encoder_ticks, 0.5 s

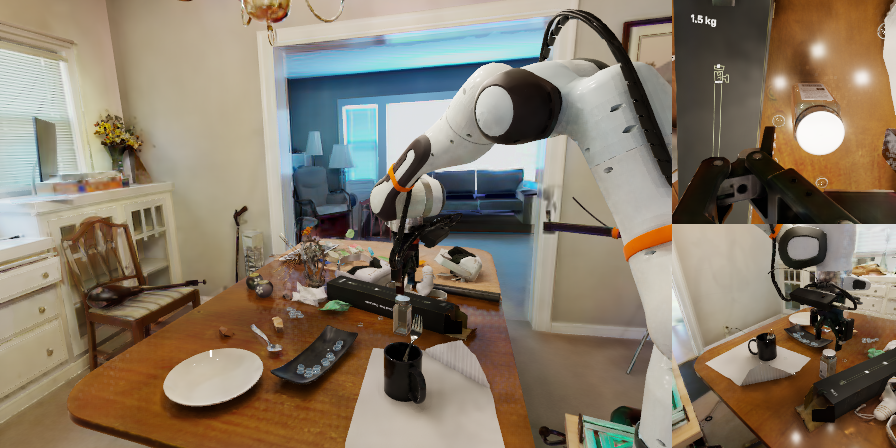R joints -21 27 -20 -104 12 131 -43, 498 -410 139, -3 0 -100, 7 100 0, 78. Camera 196 554 535, 47 -86 -20, -88 -47 -2
1808,2355,1819,861,2182,3533,1559,78

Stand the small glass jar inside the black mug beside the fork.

1797,2364,1829,872,2195,3541,1542,78
